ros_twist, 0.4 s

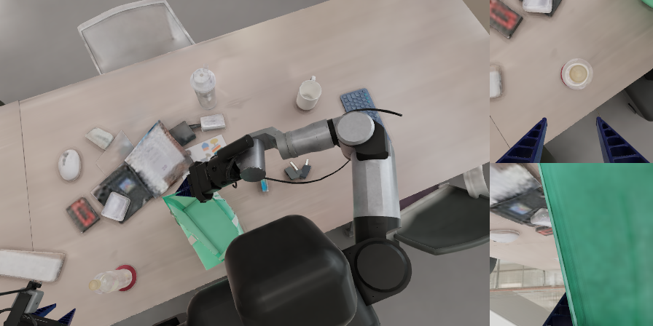R 363 138 231, 9 78 -62, -99 11 0, 4. L 173 486 323, 31 -22 -93, -57 -82 0, 50. Camera 130 14 1119, 26 -11 -96, -38 -92 0

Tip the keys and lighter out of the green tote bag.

right_twist: {linear: {x: 0.000, y: 0.000, z: 0.000}, angular: {x: 0.01, y: 0.01, z: -0.01}}
right_gripper: {position: 0.031}
left_twist: {linear: {x: 0.000, y: 0.000, z: 0.000}, angular: {x: 0.00, y: 0.00, z: 0.00}}
left_gripper: {position: 0.052}
